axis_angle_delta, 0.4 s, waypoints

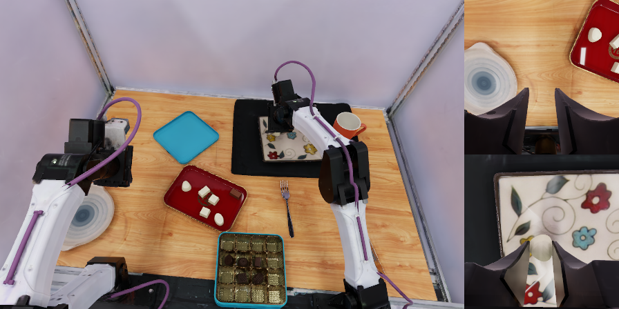R 562 -107 48, 57 7 -82, 12 -99 0, 30. L 239 316 193, 58 0 -81, 0 -100 0, 34. Camera -110 20 847, 56 2 -83, 8 -100 3

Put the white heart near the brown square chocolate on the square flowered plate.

right position: -0.2 0.3 -1.7; rotation: -0.02 0.07 1.00 1.0; gripper: 2.1
left position: 0.0 0.0 0.0; rotation: 0.07 -1.00 0.04 0.1; gripper: 3.3
